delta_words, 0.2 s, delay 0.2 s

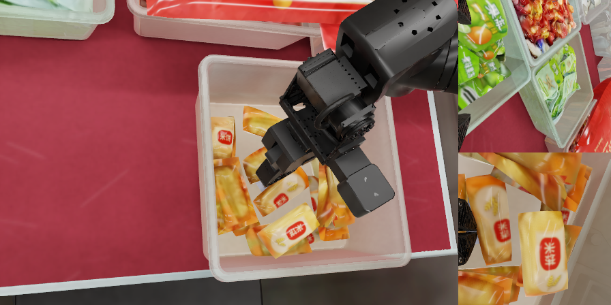R 300 676 118, 11 97 -23, -88 -1 -47, 0. L -351 476 89, 38 57 73, 89 -1 -46, 92. Camera 699, 32 92 21, 95 -33 0

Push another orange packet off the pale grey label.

R right 19 away 17 tipaway 0
